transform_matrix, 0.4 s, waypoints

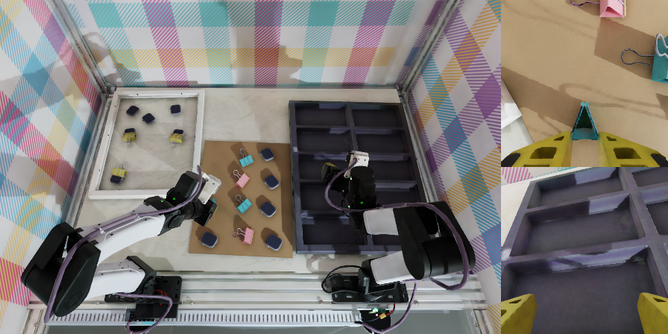R 346 -264 79, 89 5 -45, -4 -98 -19, 68. L 237 144 54, 47 -30 -83, -54 -84 0, 17. Camera -167 10 960, 51 0 -86, 0 -100 -1
right matrix: 0.448 -0.040 0.893 0.346 -0.191 -0.980 0.052 -0.264 0.873 -0.194 -0.447 0.079; gripper: 0.068
left matrix: 0.699 -0.543 0.465 0.237 -0.453 -0.840 -0.300 0.144 0.554 -0.001 -0.833 0.054; gripper: 0.017

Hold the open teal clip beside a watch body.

right matrix: 0.256 0.029 0.966 0.290 -0.678 -0.708 0.201 -0.166 0.690 -0.706 -0.161 0.154
left matrix: 0.704 -0.529 0.474 0.240 -0.404 -0.847 -0.346 0.138 0.584 0.052 -0.810 0.106; gripper: 0.002
